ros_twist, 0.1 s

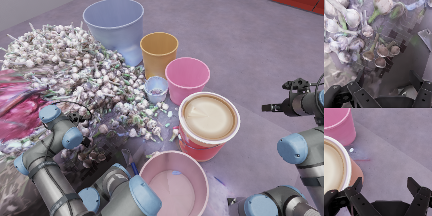R 375 -440 436, 50 0 -87, 2 -100 1, 87. L 272 498 212, 0 0 -100, -16 -99 0, 87. Camera -84 38 1083, 57 3 -82, 4 -100 -1

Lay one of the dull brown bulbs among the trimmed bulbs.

right_twist: {linear: {x: 0.000, y: 0.000, z: 0.000}, angular: {x: 0.00, y: 0.00, z: 0.00}}
right_gripper: {position: 0.087}
left_twist: {linear: {x: -0.002, y: 0.058, z: -0.118}, angular: {x: 0.01, y: 0.00, z: -1.09}}
left_gripper: {position: 0.058}
